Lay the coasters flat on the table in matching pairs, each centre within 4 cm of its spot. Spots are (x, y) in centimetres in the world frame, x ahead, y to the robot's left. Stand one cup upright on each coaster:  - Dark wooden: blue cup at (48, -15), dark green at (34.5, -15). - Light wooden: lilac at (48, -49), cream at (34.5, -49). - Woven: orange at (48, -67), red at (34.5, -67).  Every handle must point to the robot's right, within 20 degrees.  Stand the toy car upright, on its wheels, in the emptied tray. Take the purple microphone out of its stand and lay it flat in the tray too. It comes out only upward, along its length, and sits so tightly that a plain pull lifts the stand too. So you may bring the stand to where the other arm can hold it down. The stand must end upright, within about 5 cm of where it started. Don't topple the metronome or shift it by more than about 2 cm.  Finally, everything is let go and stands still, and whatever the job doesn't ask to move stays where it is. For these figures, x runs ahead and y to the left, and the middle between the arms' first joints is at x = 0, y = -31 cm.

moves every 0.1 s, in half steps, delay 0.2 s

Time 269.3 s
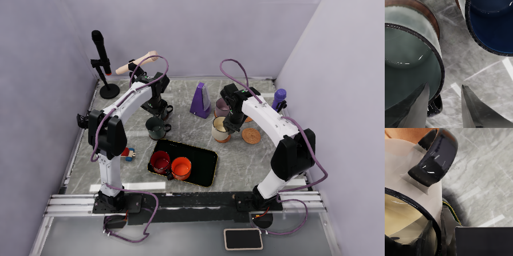C559 R552685354517597515574497433007 L465689378480596521551491586029

R518538522508528497494
R513540518507518498494
R510534518508512497494
R509524517508510497494
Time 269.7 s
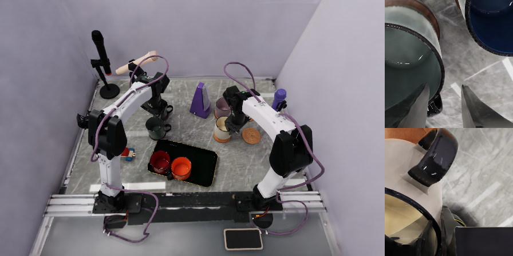C559 R554691355520597512564496423007 L465689378480596521551491586029

R509524517508508497494
R509522517508506497494
R512520514508506497494
R510520512506506497494
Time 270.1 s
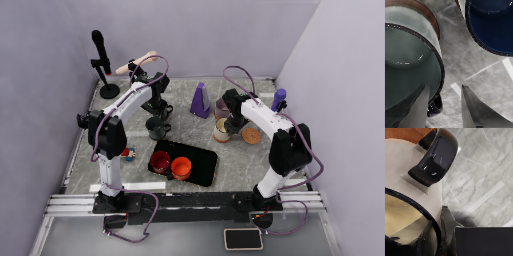C559 R554695356520597513563498422007 L465689378480596521551491586029

R510518512506506497494
R510516512506506497494
R510514512506506497494
R512512511506506497494
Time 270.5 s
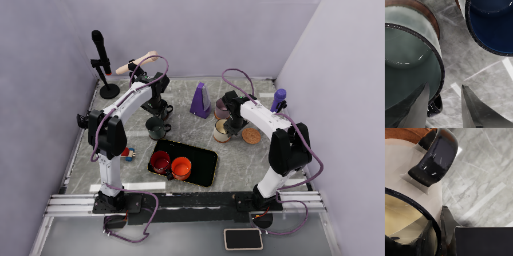C559 R554698356520597513563498422007 L465689378480596521551491586029

R510510512506506497494
R512510511506506497494
R512506511504506496494
R513504509504506496494
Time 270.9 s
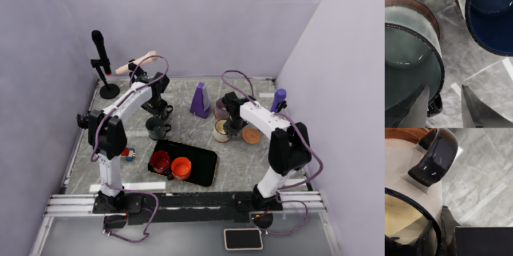C559 R554699356519597513563498422007 L465689378480596521551491586029

R512502508504506496494
R512502508504506496494
R513502509506506497494
R512500508506506497494
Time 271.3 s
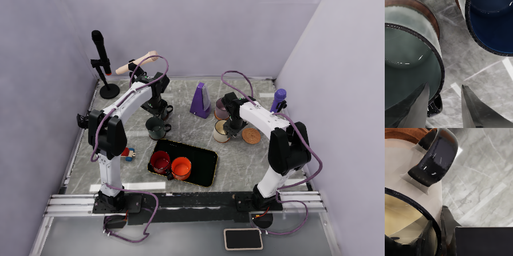C559 R554700356520597513563498422007 L465689378480596521551491586029

R509500505503504497494
R504498504
hold
hold
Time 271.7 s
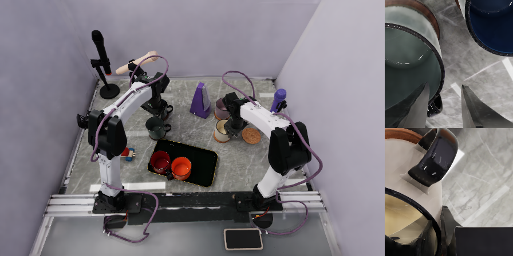C559 R555700357522597514561498420007 L465689378480596521551491586029

R499498501
R499498501
R499498501
R499498501
hold
hold
hold
R499498501
R499498501
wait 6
R499498501501500501524 L484474491503506500500
R499498501501500501524 L471450481508514500500
R499498501501500501521 L464434477510518501500
L454418470513520501500
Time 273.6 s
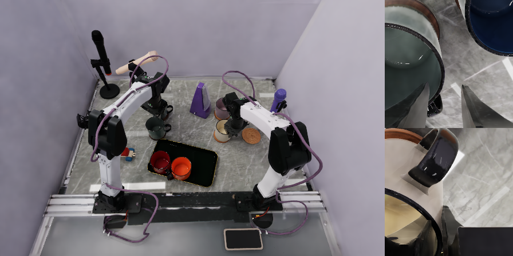C559 R555700358522596515560499420028 L464688377481596522552491585029

R500500494 L449418469514522502500
R500500494 L451436462509522505500
R500488494503500500500 L448442456507524507500
R500476494509500503500 L446444455507526507500
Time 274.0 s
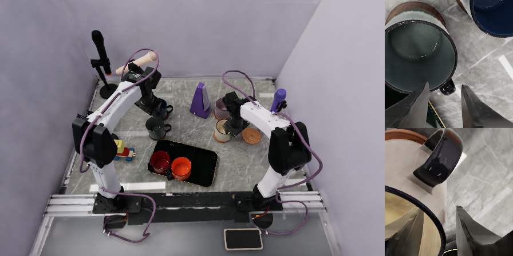C559 R555700358521596515560499420030 L458674373484593532559483579029

R501468496510500504500 L449450455506526508500
R501448496517500505500 L440442444509528511500
R500438494520500508500 L437438436510532512500
R501436493520500508500 L433446429509532514500
